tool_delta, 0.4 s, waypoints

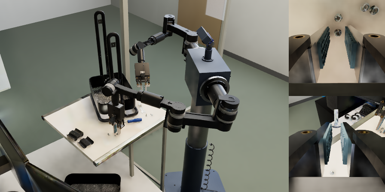R -3 1064 1590, 7 55 -83, -100 1 -8, 11. L -166 1225 1410, -1 100 1, -83 -1 56, 20. Camera 1251, 0 56 83, 100 0 0

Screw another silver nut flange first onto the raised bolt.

R500500500500500500489 L500500507499500500501
